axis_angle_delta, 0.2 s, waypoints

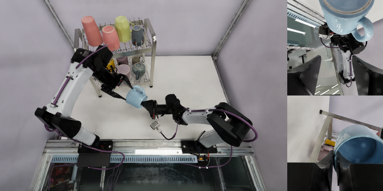R 216 26 143, 5 97 -22, -13 22 97, 6. L 205 98 299, -6 -49 -87, 81 -53 24, 59. Camera -125 2 848, 50 2 -87, 0 -100 -2

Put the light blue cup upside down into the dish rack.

right position: -1.2 -1.6 -4.4; rotation: -0.81 0.10 -0.57 22.9; gripper: 0.0
left position: -2.1 -0.6 -1.3; rotation: -0.66 -0.42 -0.62 11.9; gripper: 6.0
